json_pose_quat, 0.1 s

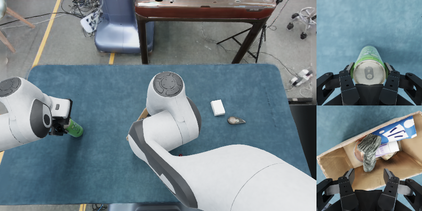R 487 -5 195, 11 9 -99, -62 78 0, 56. L 466 378 129, 0 -1 -100, -100 -5 0, 54. Camera 245 -16 875, 39 0 -92, 3 -100 1
{"right": {"position": [0.487, -0.005, 0.195], "rotation": [0.066, -0.330, 0.941, 0.025], "gripper": 0.056}, "left": {"position": [0.466, 0.378, 0.129], "rotation": [0.004, 0.723, -0.691, 0.003], "gripper": 0.054}}

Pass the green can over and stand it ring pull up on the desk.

{"right": {"position": [0.493, 0.001, 0.167], "rotation": [0.067, -0.330, 0.941, 0.026]}, "left": {"position": [0.468, 0.379, 0.122], "rotation": [0.002, 0.725, -0.688, 0.000], "gripper": 0.080}}
